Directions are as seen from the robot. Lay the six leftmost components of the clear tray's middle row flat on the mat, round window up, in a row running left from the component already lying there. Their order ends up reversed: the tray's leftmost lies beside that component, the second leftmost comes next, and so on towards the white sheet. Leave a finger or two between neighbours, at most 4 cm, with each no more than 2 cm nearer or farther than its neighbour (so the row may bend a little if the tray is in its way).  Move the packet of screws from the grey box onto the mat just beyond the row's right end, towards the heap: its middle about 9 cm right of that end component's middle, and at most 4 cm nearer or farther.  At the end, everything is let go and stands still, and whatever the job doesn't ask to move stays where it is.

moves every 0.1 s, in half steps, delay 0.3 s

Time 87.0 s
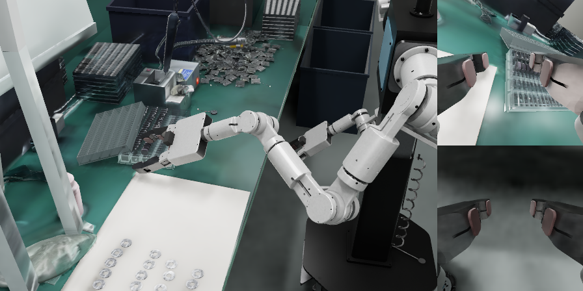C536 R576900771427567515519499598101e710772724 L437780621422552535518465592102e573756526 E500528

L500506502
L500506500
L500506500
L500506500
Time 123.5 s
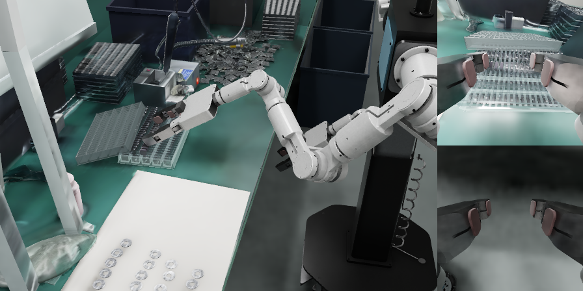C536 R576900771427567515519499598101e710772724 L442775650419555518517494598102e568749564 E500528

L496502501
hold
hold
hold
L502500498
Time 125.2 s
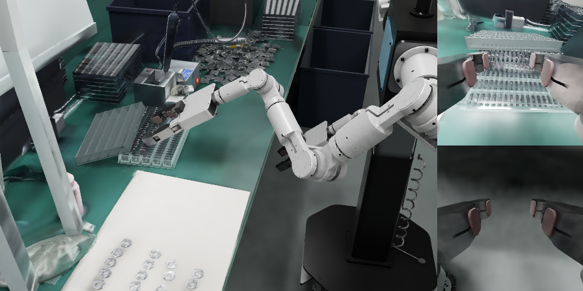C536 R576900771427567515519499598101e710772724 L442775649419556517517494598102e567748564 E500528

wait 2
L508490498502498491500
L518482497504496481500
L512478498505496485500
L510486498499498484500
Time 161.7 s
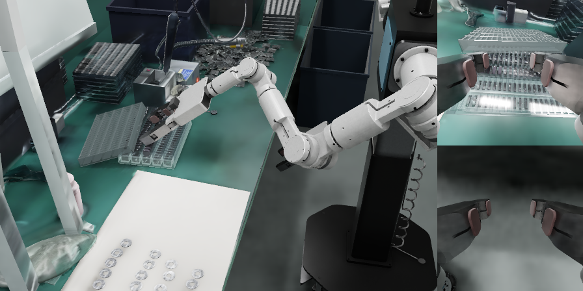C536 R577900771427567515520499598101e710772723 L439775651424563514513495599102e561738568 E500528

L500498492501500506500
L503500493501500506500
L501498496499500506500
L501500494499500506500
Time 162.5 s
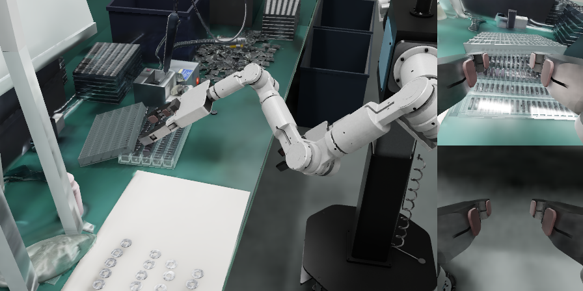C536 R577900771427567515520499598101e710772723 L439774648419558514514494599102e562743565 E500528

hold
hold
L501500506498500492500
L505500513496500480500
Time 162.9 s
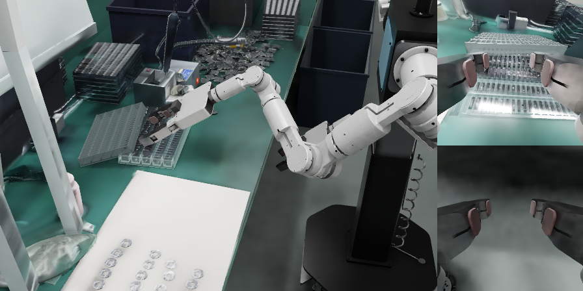C536 R577900771427567515520499598101e710772723 L439774648419557514514494599102e562742565 E500528

L504498509498500488500
L501498504
L504512499
L505514497
L502508498
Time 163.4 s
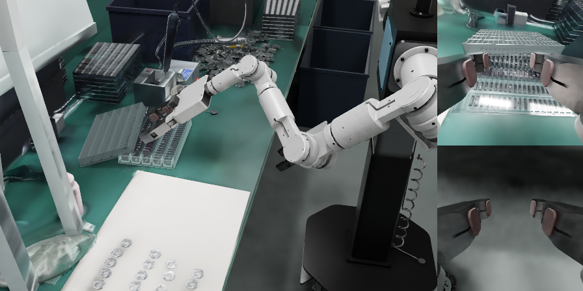C536 R577900771427567515520499598101e710772723 L440774651424563514514494599102e561738568 E500528

L498504500
L498504500
L496504501
hold
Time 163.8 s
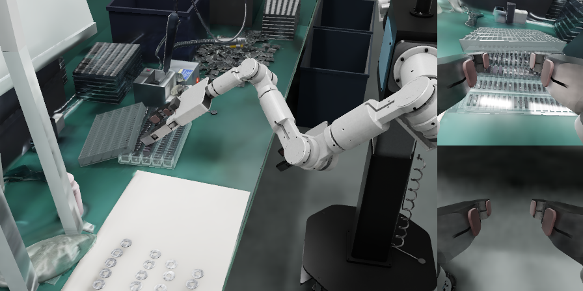C536 R577900771427567515520499598101e710772723 L440775650423563514514495599102e561739568 E500528

hold
L504500499
L504498499
hold
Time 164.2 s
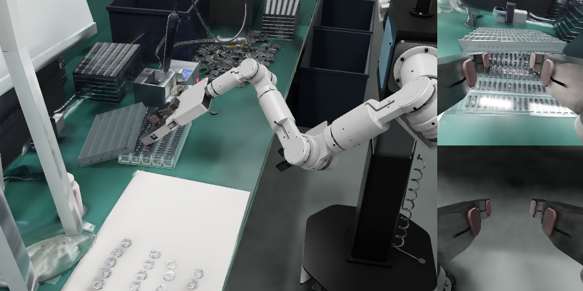C536 R577900771427567515520499598101e710772723 L440775651423562514514495599102e561739568 E500528

hold
L500502500
L498502500
hold
hold
L502500500
L502498500
hold
hold
L498500500
L498502500
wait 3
L502498500
L498494500
L492490502
L492486502
L494486499
L498492498500502502500
L499494496501502506500
L498496492499500506500
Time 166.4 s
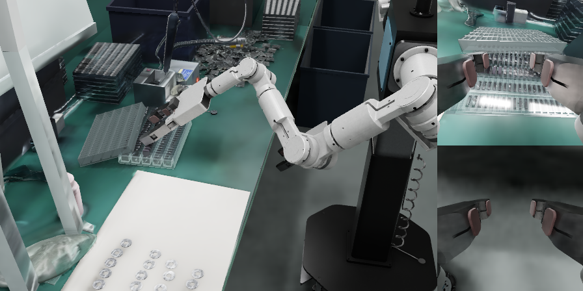C536 R577900771427567515520499598101e710772723 L439775651424563514514494599102e561739568 E500528

L501500494499500506500
L501498496
L503498493501500504500
L501496494501500506500
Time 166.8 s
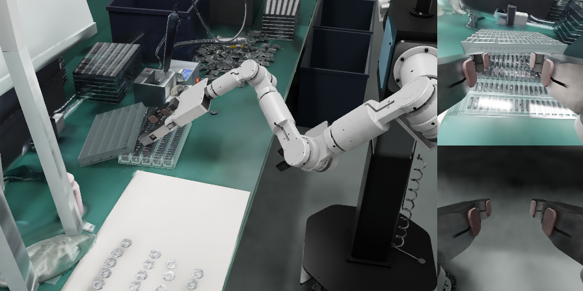C536 R577900771427567515520499598101e710772723 L439775649421560514514495599102e561741566 E500528

L501500496499500506500
hold
hold
hold
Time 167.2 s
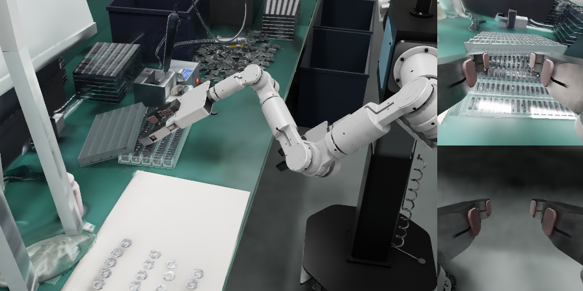C536 R577900771427567515520499598101e710772723 L439774648419557514514494599102e562743564 E500528

hold
L500494488499502506470
L497490476498504513470
L498494472499504515500
L499496474498502513500e532542477
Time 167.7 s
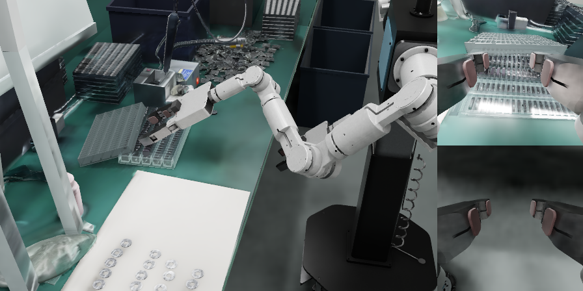C536 R577900771427567516520499598101e710772723 L439773648418555515515495599072e564745562 E500528

L501500484497502507500e530534498
L505504487501502514489
L505500483501500524488
L505510485499500515500
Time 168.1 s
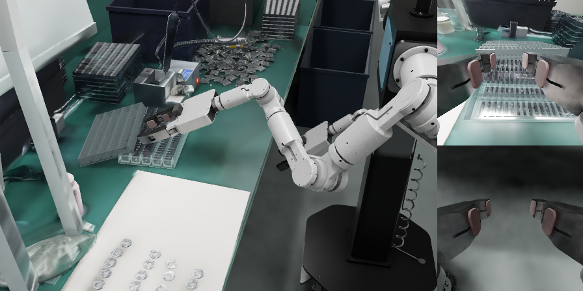C536 R577900771427567516520499598101e711772723 L438771642412545517518498598067e569753555 E500528

L506510489500502510491e543538489
L505504487501502514492e551542490
L506510480501500514500
L505508487500500512500
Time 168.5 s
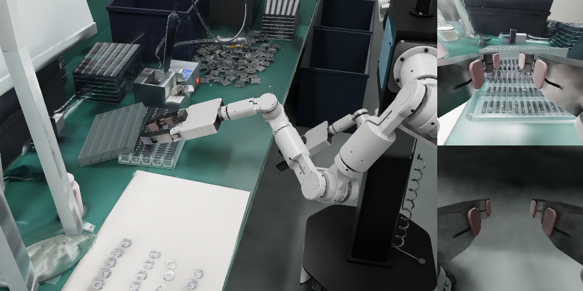C536 R577900771427567516520499598101e711772723 L438770640408534517518500598046e575760551 E500528

L502506489499500506500
L503504493500500508489e528518498
L502502491500500512488e536524497
L504508489500500510500
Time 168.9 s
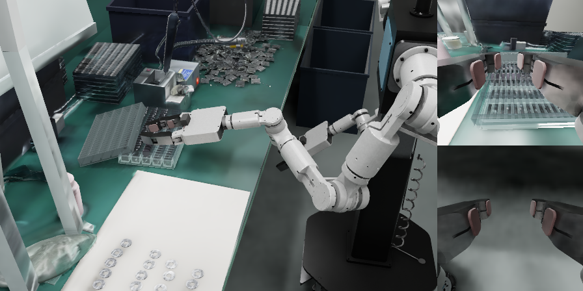C536 R577900771427567516520499598101e711772723 L439771638405526519519500598050e582766548 E500528

L504506491498500511500
L502504491498500511505
L503504493499500506500
L502506498500500502495
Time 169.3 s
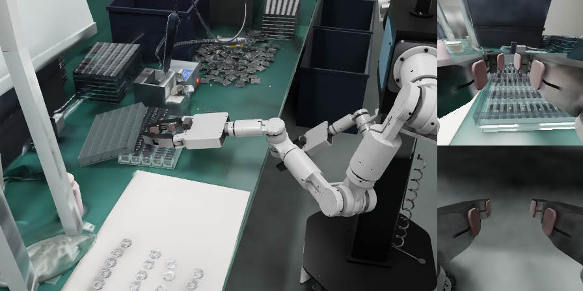C536 R577900771427567516520499598101e711772723 L440771637403518519519502598037e586769546 E500528

L500506500500500500495
L500506498e513506504
L500504498e513506504
L500506498500500500505
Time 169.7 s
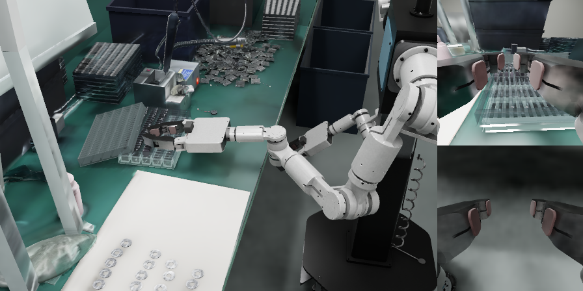C536 R577900771427567516520499598101e711772723 L440772636403515519519502598026e588770545 E500528

L500504500
L500504500
L500504498
L500504498
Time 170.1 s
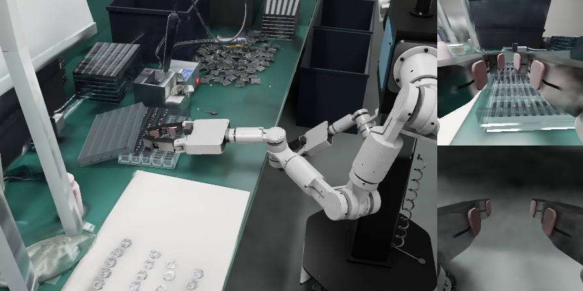C536 R577900771427567516520499598101e711772723 L440773636403515519520503598031e589770545 E500528

L500504498500500500506
L500506500
hold
hold
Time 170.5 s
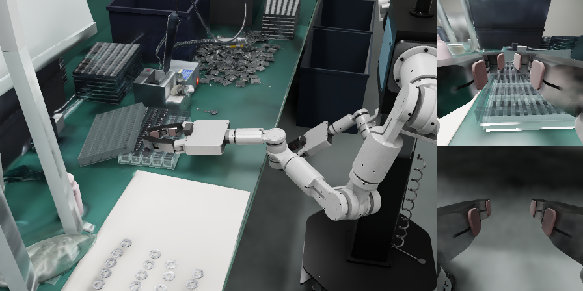C536 R577900771427567516520499598101e711772723 L440774636403515519520502598033e589770545 E500528

hold
L500500500500500500507
hold
hold
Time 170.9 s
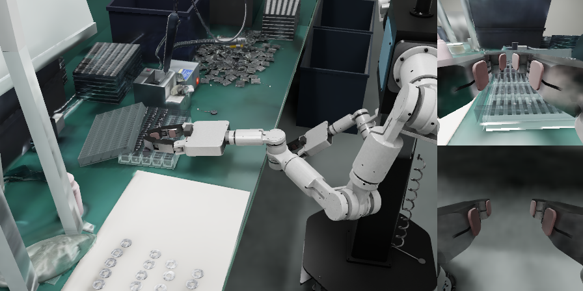C536 R577900771427567516520499598101e711772723 L440775635403515519520503598033e589770545 E500528

hold
hold
L500498500500500500506
hold
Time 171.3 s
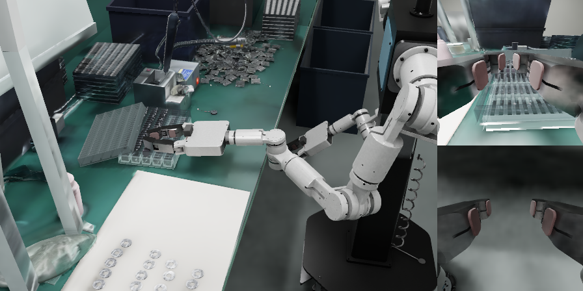C536 R577900771427567516520499598101e711772723 L440775635403515519520502598025e589770545 E500528

hold
hold
hold
L500500500500500500506
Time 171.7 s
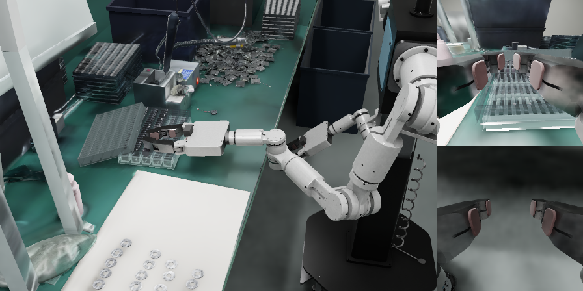C536 R577900771427567516520499598101e711772723 L440775635403515519520502598026e589770545 E500528

hold
hold
hold
hold
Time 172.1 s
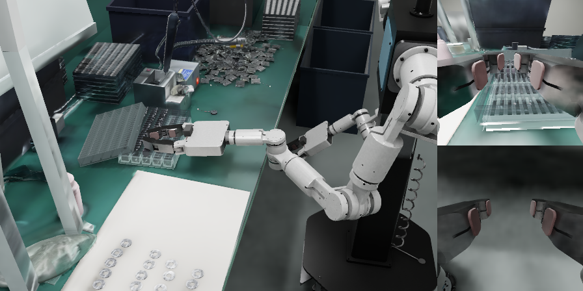C536 R577900771427567516520499598101e711772723 L440775635403515519520502598029e589770545 E500528

L500500500500500500505
hold
hold
hold
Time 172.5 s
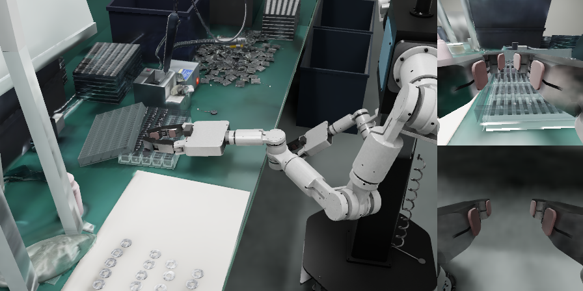C536 R577900771427567516520499598101e711772723 L440775635403515519520502598034e589770545 E500528

hold
L500498500500500500506
hold
hold
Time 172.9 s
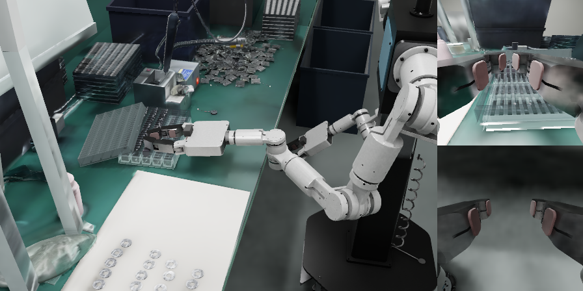C536 R577900771427567516520499598101e711772723 L440775635403515519520502598033e589770545 E500528

hold
L500500500500500500505
L500500500500500500505
hold
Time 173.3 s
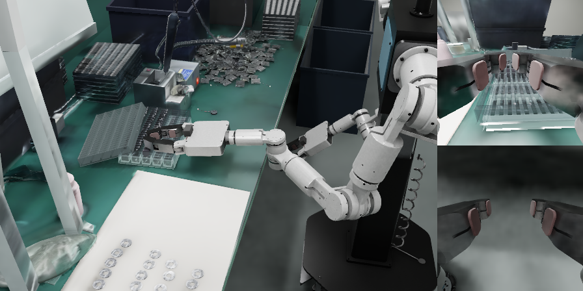C536 R577900771427567516520499598101e711772723 L440775635403515519519502598031e589770545 E500528

hold
hold
L500500500500500500505
hold
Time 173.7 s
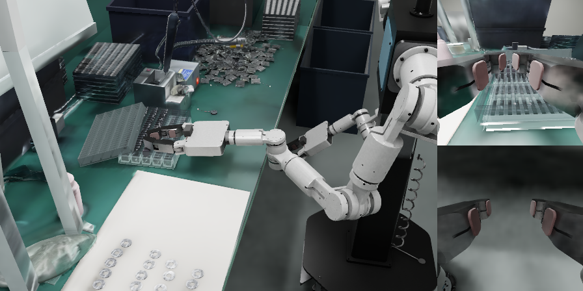C536 R577900771427567516520499598101e711772723 L440775635403515519519502598029e589770545 E500528

hold
hold
L500500500500500500506
hold
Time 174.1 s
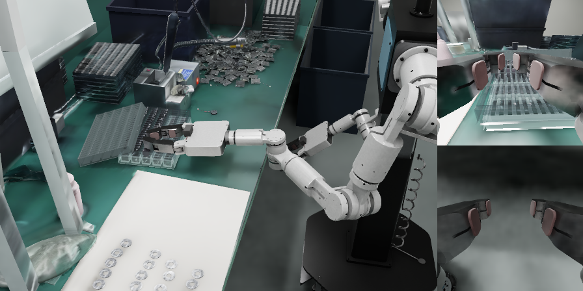C536 R577900771427567516520499598101e711772723 L440775635403515519519502598024e589770545 E500528

hold
hold
hold
L500500500500500500506
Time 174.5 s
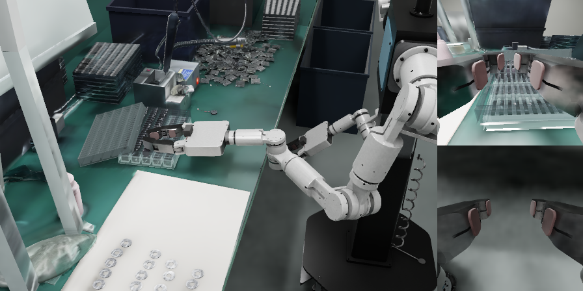C536 R577900771427567516520499598101e711772723 L440775635403515519519503598029e589770545 E500528

L500498500500500500505
hold
hold
hold
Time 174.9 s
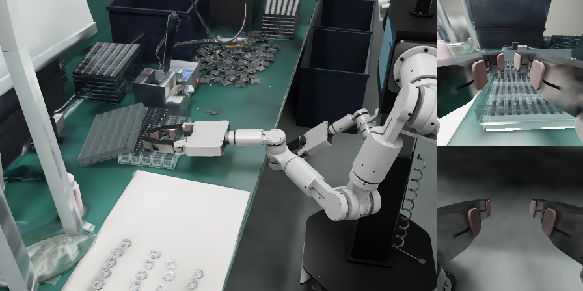C536 R577900771427567516520499598101e711772723 L440775635403515519519502598032e589770545 E500528

L500500500500500500505
L500500500500500500505
hold
hold
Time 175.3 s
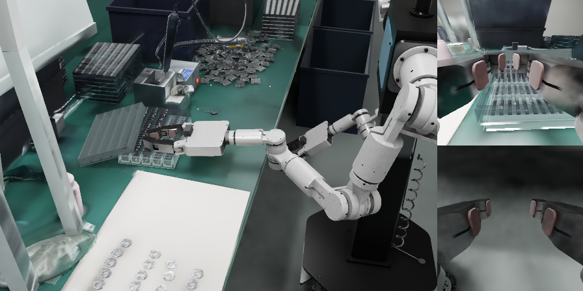C536 R577900771427567516520499598101e711772723 L440775635403515519519502598033e589770545 E500528

hold
hold
L500500500500500500506
L500500500500500500505
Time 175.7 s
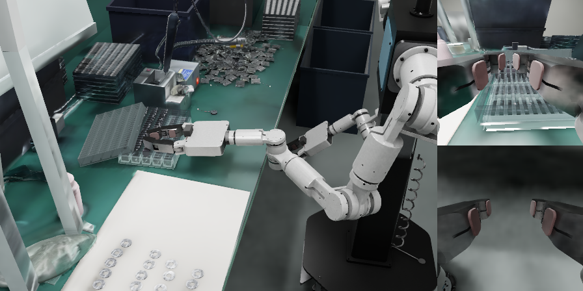C536 R577900771427567516520499598101e711772723 L440775635403515519519502598025e589770545 E500528

hold
hold
L500500498500500500505
L500498500500500500506
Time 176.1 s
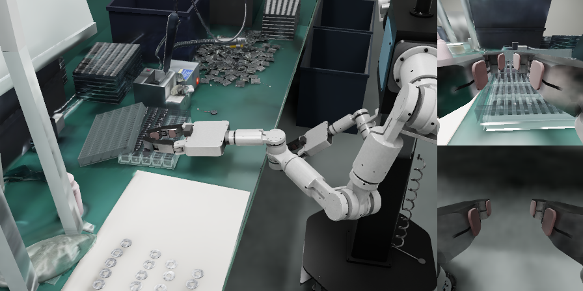C536 R577900771427567516520499598101e711772723 L440775635403515519519502598027e589770545 E500528

hold
hold
hold
hold
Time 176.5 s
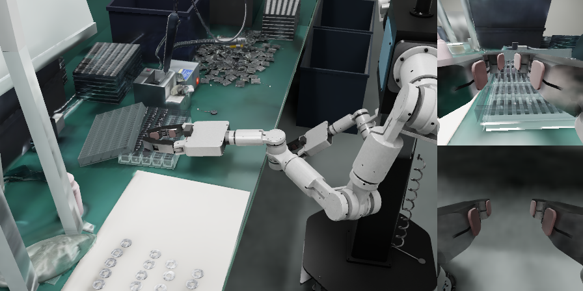C536 R577900771427567516520499598101e711772723 L440775635403515519520502598030e589770545 E500528

L500500500500500500505
hold
hold
hold
